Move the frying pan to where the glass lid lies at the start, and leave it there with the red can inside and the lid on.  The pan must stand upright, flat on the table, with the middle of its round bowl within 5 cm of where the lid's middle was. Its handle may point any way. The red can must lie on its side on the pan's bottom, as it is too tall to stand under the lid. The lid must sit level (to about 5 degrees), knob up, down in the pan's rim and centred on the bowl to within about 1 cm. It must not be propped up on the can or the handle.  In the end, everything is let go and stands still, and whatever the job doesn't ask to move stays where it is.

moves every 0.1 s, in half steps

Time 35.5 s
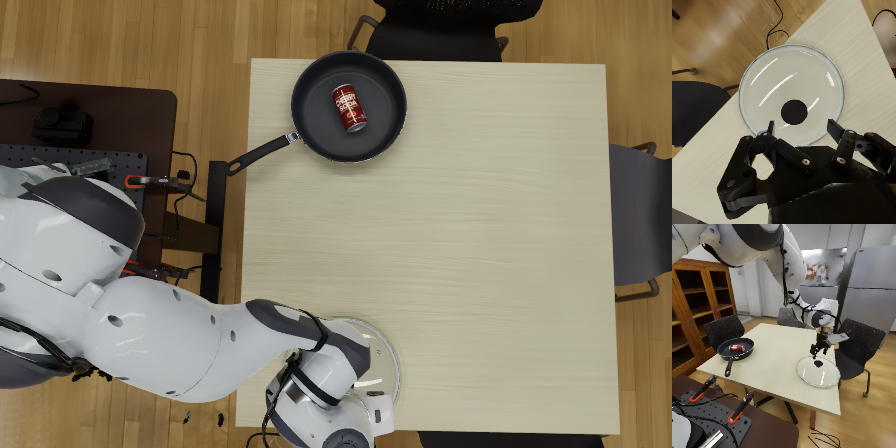C584 R504750189499600500425499566087e429616249

R498560493
R505560489
R513548485
R518540483497500495500
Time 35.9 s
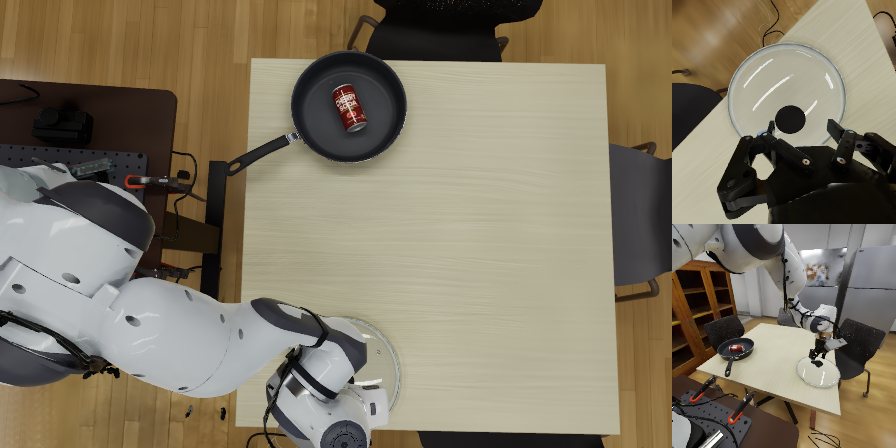C584 R502757190497600501425497566087e431620248

R519532481498500493500
R519530481498500493500
R518530483498500493500
R517524484498500493500
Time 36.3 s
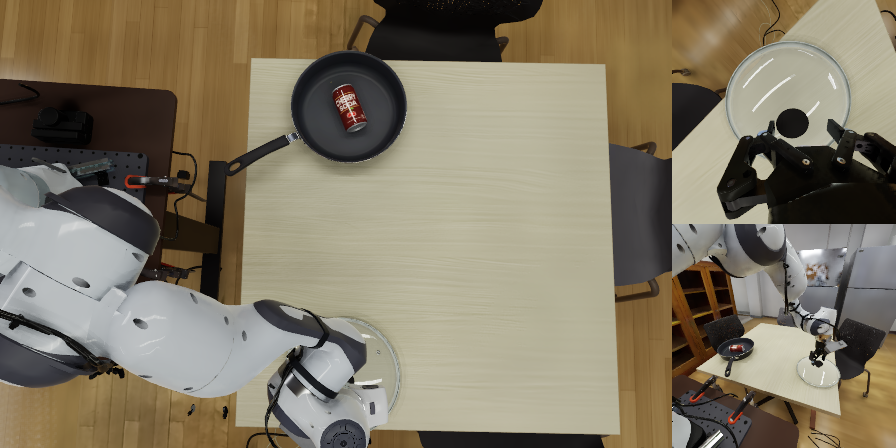C584 R502760189497600501425498566087e431623247

R517522484
R517520486
R517518486
R517518486
